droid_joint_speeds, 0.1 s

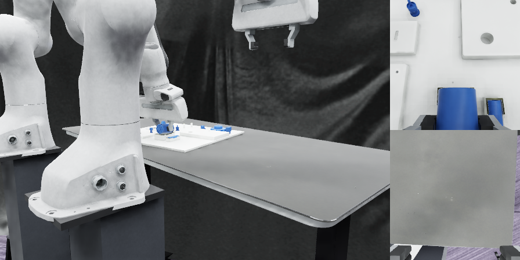R joints -9 -32 -12 -154 -8 123 29, 335 -386 300, 0 0 -100, 0 -100 0, 78. L joints -45 21 26 -149 65 181 -52, 382 59 47, 26 4 -97, 17 -99 0, 33. Camera -312 -802 235, 69 70 -18, 72 -70 0

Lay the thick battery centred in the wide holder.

[0.00, 0.00, 0.00, 0.00, 0.00, 0.00, 0.00, 0.00, -0.08, 0.13, 0.10, 0.07, 0.08, 0.09, -0.11, 1.00]
